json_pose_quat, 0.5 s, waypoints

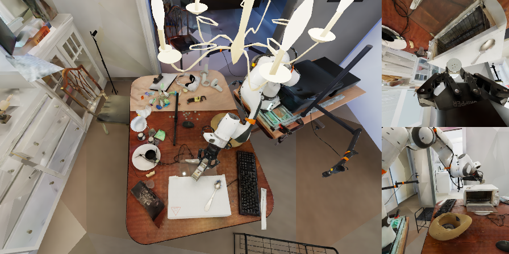R 798 329 298, 65 29 -70, -42 91 -1, 40. Camera 991 578 1195, -24 -49 -84, -90 43 0
{"arm": {"position": [0.798, 0.329, 0.298], "rotation": [0.380, -0.202, 0.899, 0.078], "gripper": 0.040}}

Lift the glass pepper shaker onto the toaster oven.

{"arm": {"position": [0.810, 0.389, 0.263], "rotation": [0.376, -0.213, 0.898, 0.085], "gripper": 0.000}}
